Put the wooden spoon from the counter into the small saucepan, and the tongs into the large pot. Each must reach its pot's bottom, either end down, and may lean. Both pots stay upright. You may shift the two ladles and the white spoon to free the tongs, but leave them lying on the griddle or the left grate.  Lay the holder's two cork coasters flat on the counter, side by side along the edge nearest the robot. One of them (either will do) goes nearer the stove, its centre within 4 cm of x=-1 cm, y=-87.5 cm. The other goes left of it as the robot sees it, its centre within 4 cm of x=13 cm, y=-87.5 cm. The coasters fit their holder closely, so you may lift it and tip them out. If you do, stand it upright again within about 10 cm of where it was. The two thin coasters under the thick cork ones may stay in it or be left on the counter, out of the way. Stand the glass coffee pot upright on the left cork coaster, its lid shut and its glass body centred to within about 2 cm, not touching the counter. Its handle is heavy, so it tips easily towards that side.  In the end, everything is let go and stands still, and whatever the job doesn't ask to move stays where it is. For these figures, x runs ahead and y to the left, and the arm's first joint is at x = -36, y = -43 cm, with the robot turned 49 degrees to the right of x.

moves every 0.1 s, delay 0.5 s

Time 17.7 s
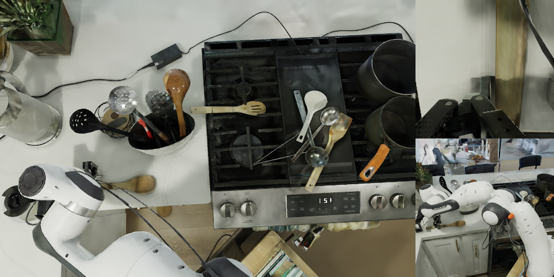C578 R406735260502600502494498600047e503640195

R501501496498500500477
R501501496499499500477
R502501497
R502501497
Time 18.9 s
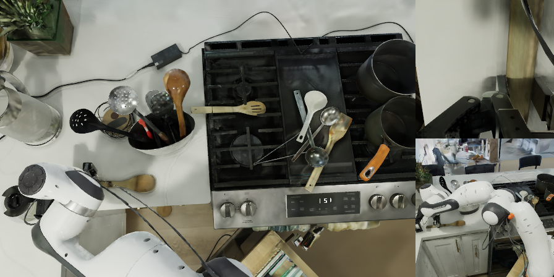C578 R405735260501600501494499600023e504640195

R502501499
R502501499
R503479499
R503457499
R513441501
R521430505501501502490
R535435507502502504490
R548444509502503505490
R555458507502503505490
R555467506502503505490
R551472504503503506490
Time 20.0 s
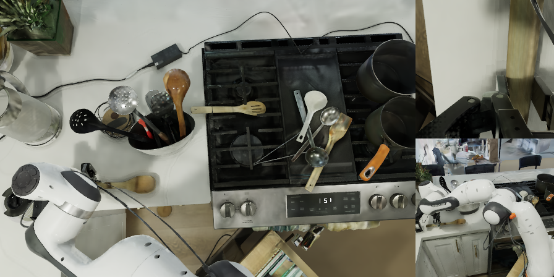C578 R408725259502600501494500600023e507636193

R547473504504503506490
R546473504505502506490
R545472504505502506490
R545471505505502506490
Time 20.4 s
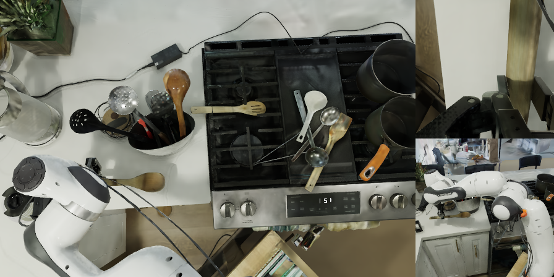C578 R421711261499600500496500600023e516626188

R545470505505502507490
R544470506505502507490
R544470506505502506490
R544470506505502506490
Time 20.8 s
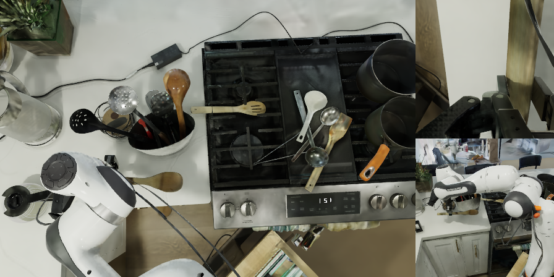C578 R435705262496600501499499600023e526619182

R542471507505502506490
R542471508505502506490
R542471509506502506490
R541471509506502506490
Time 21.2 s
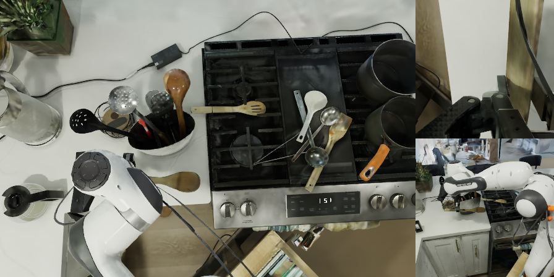C578 R447700263492600502501498600023e534614176

R541471510506502506490
R541471510506502506490
R540472511506502505490
R541473511506502505490
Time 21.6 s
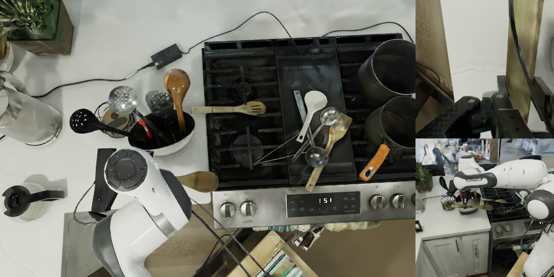C578 R462693264488599503504497600023e543610168

R542473512505502505490
R541473512505502504490
R542473512505502504490
R543473512504502504490
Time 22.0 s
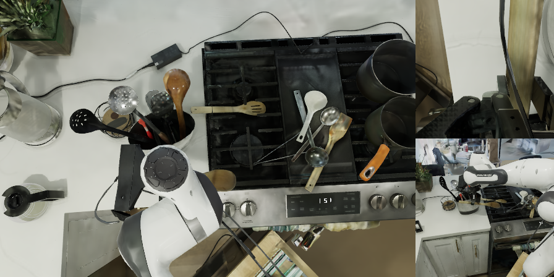C578 R475687266484599505506495600023e550609161

R541474511504502504490
R542474512504502504490
R543474512504503503490
R542475512504503503490
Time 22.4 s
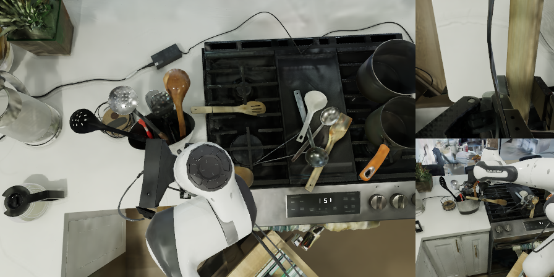C578 R487682269480598508508493599023e555609156

R543475514504503503490
R544475515504503504490
R546475516504503504490
R534478513504502502490
